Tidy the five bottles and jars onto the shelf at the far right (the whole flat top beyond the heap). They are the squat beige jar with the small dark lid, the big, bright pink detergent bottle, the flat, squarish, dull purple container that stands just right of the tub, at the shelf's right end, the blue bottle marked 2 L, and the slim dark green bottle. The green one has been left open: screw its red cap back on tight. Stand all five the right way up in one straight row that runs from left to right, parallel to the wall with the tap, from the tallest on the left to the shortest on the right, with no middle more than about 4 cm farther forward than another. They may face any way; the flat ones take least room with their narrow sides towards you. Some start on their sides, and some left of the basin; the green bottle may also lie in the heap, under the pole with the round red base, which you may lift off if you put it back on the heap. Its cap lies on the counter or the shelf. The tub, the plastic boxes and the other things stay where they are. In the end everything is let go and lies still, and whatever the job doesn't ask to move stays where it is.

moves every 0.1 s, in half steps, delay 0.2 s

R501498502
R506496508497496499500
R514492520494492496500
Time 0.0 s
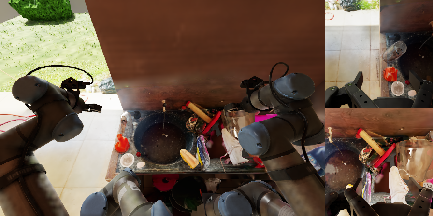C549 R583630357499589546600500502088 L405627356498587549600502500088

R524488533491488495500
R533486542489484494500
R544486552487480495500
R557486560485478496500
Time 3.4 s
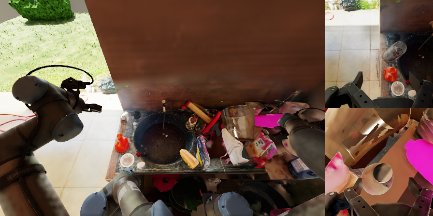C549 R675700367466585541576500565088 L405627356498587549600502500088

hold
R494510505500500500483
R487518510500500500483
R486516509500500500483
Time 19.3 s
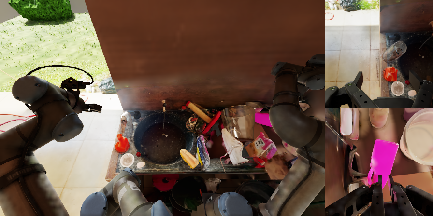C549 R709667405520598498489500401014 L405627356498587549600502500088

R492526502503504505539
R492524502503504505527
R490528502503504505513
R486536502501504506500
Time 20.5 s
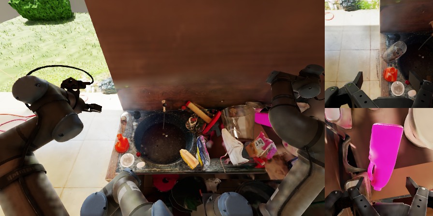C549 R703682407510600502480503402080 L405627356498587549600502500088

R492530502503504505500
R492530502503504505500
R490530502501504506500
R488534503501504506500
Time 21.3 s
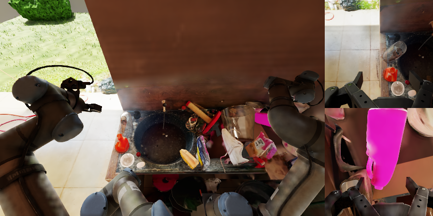C549 R699692408503600504475505403080 L405627356498587549600502500088

R492520502502504504500
R494522501
R494522501500502504500
R496520500
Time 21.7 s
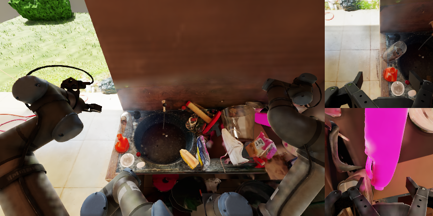C549 R698695408502600505473505404080 L405627356498587549600502500088

R494518501500502504500
R496516500
R496516500
R496516500501502502500
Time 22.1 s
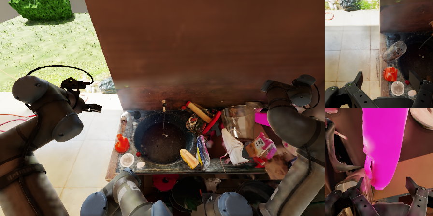C549 R697698408500600505472505404080 L405627356498587549600502500088

R496514502
R496514502
R497512499
R497512499499502503500
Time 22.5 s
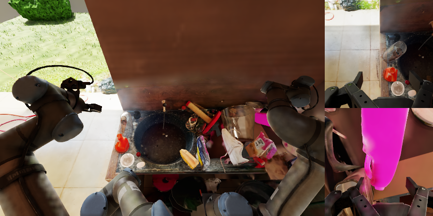C549 R696699409499600506471506404080 L405627356498587549600502500088

R496512500
R496512502
R497510499
R497512499
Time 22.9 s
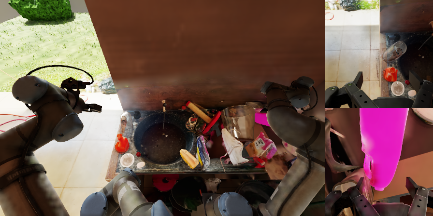C549 R696700409498600506470505405080 L405627356498587549600502500088

R496512500501502502500
R496510502
R496510502
R497510499
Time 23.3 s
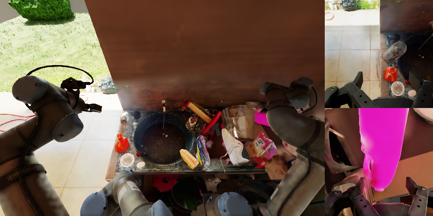C549 R695701409498600506470505405080 L405627356498587549600502500088

R497512499
R497510499499500503500
R498506501
R498506501
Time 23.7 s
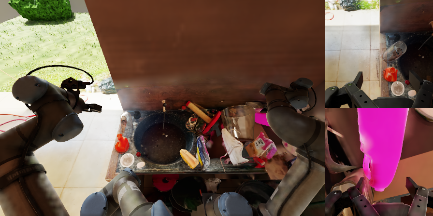C549 R695702409498600507469506405080 L405627356498587549600502500088

R500506500
R500506500
hold
hold
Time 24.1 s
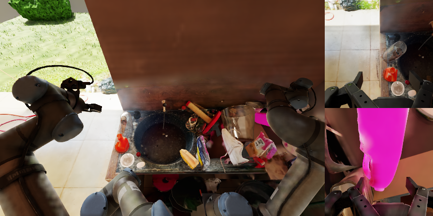C549 R695703409497600506469505405080 L405627356498587549600502500088

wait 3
R500512500
R501524502500502500500
R501532502
R499534503
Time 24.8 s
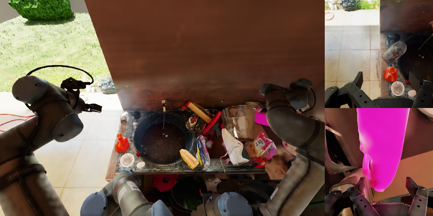C549 R695703409497600506469505405080 L405627356498587549600502500088

R498532501500502500500
R499534503
R499532503
R497534504
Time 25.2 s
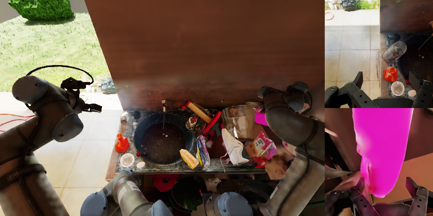C549 R695710409497600507468505405080 L405627356498587549600502500088

R496532502
R496528502
R496520502
R496512502
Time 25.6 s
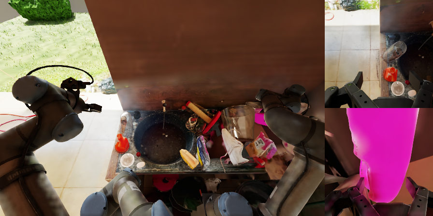C549 R695716409497600507468505406080 L405627356498587549600502500088

R498506501500500500460
R498504501500500500460
R498502501500500500460
R498502501500500500460
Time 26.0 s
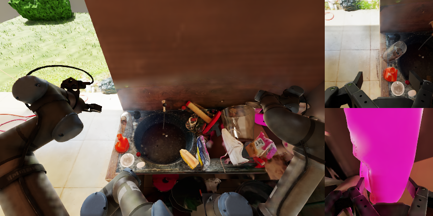C549 R695718410497600507468505406079 L405627356498587549600502500088

R498502501500500500460
R498502501500500500460
hold
hold
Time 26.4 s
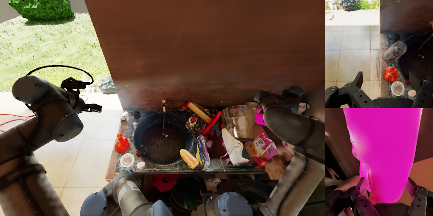C549 R695718410497600507468506406079 L405627356498587549600502500088

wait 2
R501488493500496500490
R505476487500492500490
R511454473497484499490
R520434466495482498490
R532412465494478492490
R542402467493478490490
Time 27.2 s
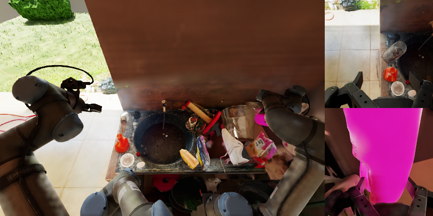C549 R696714406496600505474504404079 L405627356498587549600502500088

R550396474494480487490
R555396481493482486490
R538432491497490488490
R518464496499496494490
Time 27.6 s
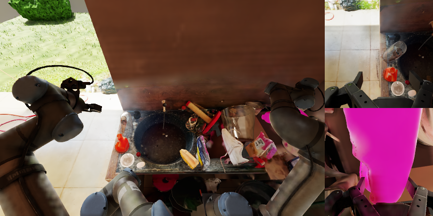C549 R703698401502600500487500401079 L405627356498587549600502500088

R502492499
R500492500
R502492499
R502492499
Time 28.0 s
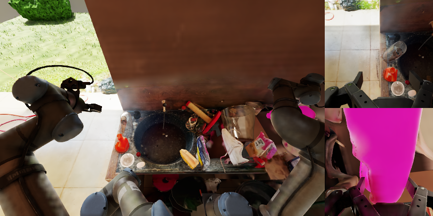C549 R706693400505600499490499401079 L405627356498587549600502500088

R502494499
R500496500
hold
hold
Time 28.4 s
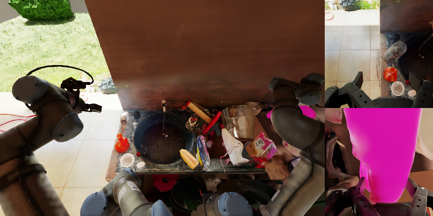C549 R706692400505600499490500401079 L405627356498587549600502500088

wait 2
R476460500504516500490
R452418501508530498490
R423392501511542499490
R412398501511542499490
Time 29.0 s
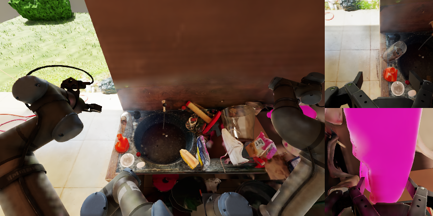C549 R704688400506600500484501401079 L405627356498587549600502500088

R408406501511542499490
R408406501511542499490
R410406500511542499490
R409406499511542499490
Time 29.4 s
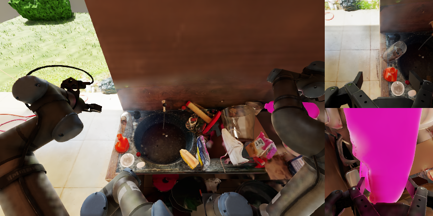C549 R689670400507600506459508409079 L405627356498587549600502500088

R409406499510542498490
R410406500510542498490
R410406500510542498490
R410406500511542499490
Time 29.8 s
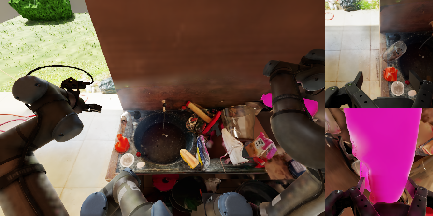C549 R673652400510599510436515425079 L405627356498587549600502500088

R442442499506526499490
R476476500504512500490
hold
hold
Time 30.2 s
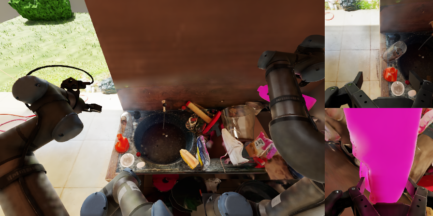C549 R659638400514598513421519441079 L405627356498587549600502500088

hold
R511518499498504501490
R536566496498520501490
R569634487498542501490
R596698468498564501490
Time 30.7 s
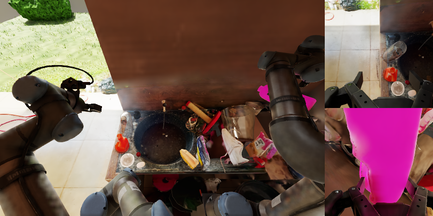C549 R660640400514598513420519443079 L405627356498587549600502500088

R608736443500576500490
R605752413500582500490
R590744391502580499490
R570716381500572500490
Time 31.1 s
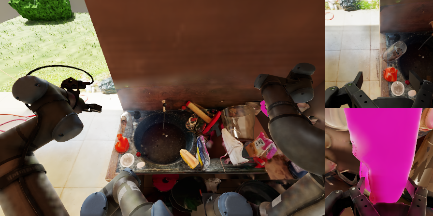C549 R675669395517598508406519472078 L405627356498587549600502500088

R547670392502558499490
R526608424500538500490
R510550464500516500490
R503514492
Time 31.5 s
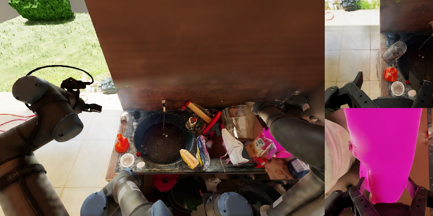C549 R689710373520598500404519520078 L405627356498587549600502500088

R500504500
R500504500
R500504500
hold
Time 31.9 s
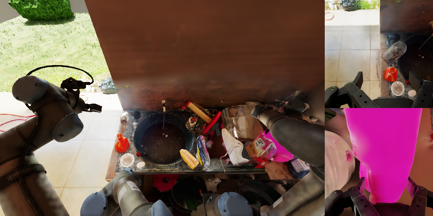C549 R690714371520598499405519524078 L405627356498587549600502500088

hold
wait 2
R500510500
R500520500
R499522498
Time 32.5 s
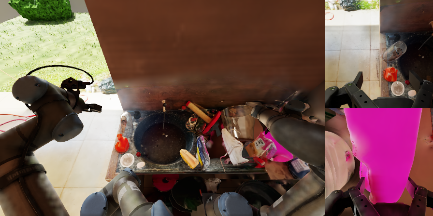C549 R690714371519598499405519524078 L405627356498587549600502500088

R499514498
R499506498500500500514
R499502498500500500510
R499502498500500500510
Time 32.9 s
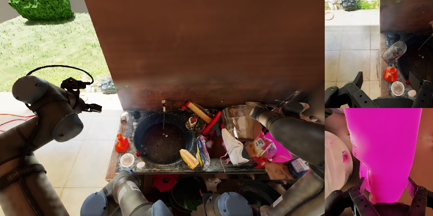C549 R690717371520598499405519524078 L405627356498587549600502500088

R499502498500500500508
hold
hold
hold
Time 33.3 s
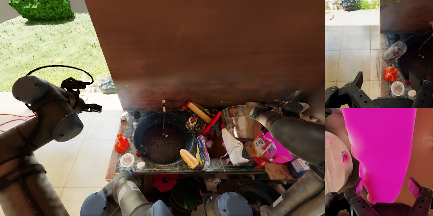C549 R690717371520598499405519524088 L405627356498587549600502500088

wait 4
R496480500
R494460501
R494456505486502502500
R499468512474504506500
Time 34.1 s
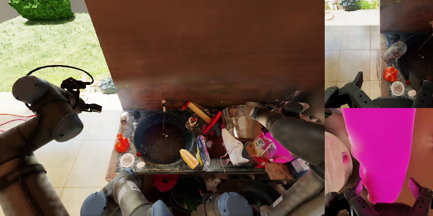C549 R689716370519598499405519524088 L405627356498587549600502500088

R501480515464504508500
R500486513465504510500
R501484515463502511500
R500484513463504511500
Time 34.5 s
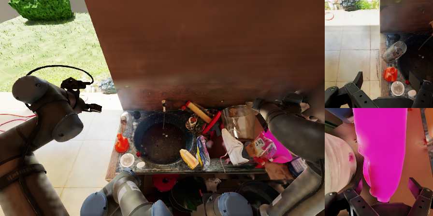C549 R689711371516597483405519523088 L405627356498587549600502500088

R500484513462502509500
R500486513464504508500
R501484515464502508500
R500484513465504510500
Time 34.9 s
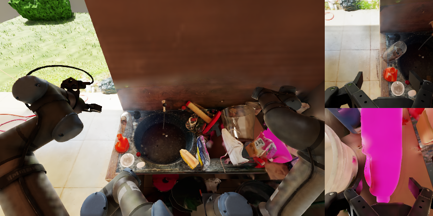C549 R689708373509591460404518520088 L405627356498587549600502500088

R500484513465502510500
R500486513465504510500
R501486515464504508500
R501484515462504509500
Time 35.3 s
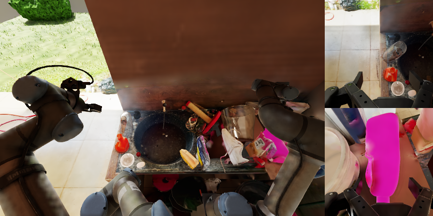C549 R689705375503580440403517518088 L405627356498587549600502500088

R499490512477502507500
R498496505490500502500
hold
hold
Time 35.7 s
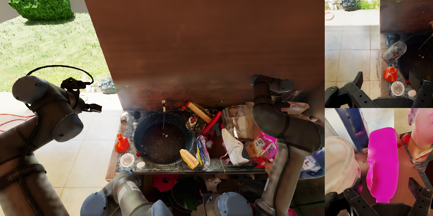C549 R689702378498567426403515517088 L405627356498587549600502500088

R499496503
R499496503
hold
hold
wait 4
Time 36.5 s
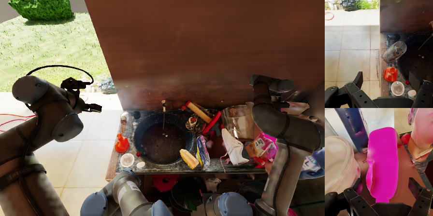C549 R689702378498567426403516517088 L405627356498587549600502500088

R502510495
R504522489501500502500
R503530483
R505530482500500504500
R503526483
R504528485
R503532483499500503500
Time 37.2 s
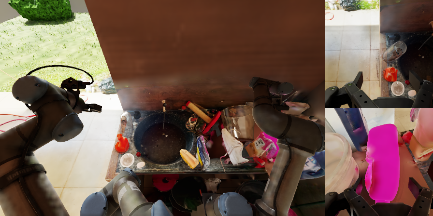C549 R690707375498568427402514517088 L405627356498587549600502500088

R505530482
R505530482500500504500
R503528483
R503520488
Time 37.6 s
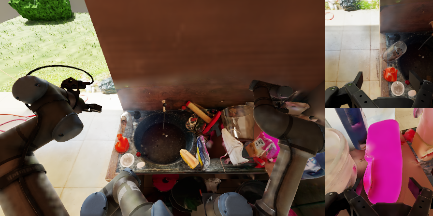C549 R690712373497568426402513516088 L405627356498587549600502500088

R500516491
R502506495500500500460
R501504497500500500460
R501502497500500500460
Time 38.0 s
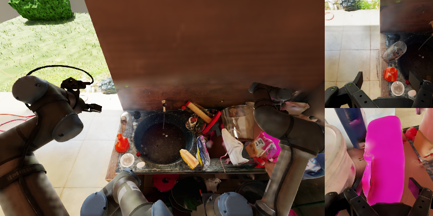C549 R691715371496568427402512517088 L405627356498587549600502500088

R501502497500500500460
R501502497500500500460
R501502497500500500460
hold
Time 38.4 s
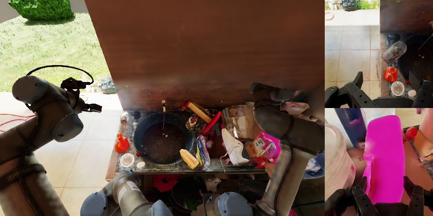C549 R691715371496568427402512516071 L405627356498587549600502500088

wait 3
R500482500
R500464500
R501422515514498498490
R502394532530496493490
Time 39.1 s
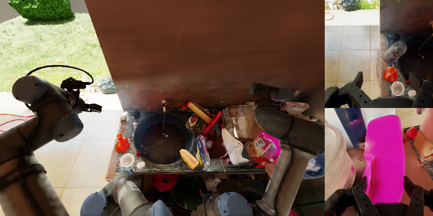C549 R691714371496568427402512516071 L405627356498587549600502500088

R500376551542494491490
R499382558543494489490
R497384563544494490490
R498384563541496489490
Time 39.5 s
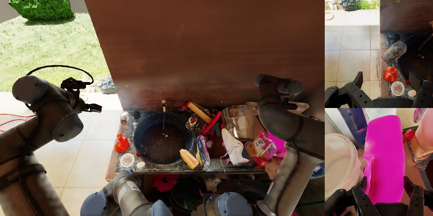C549 R691696377501580440402513516071 L405627356498587549600502500088

R498384563541494489490
R499382564541494489490
R497382565543494489490
R497382565542494491490
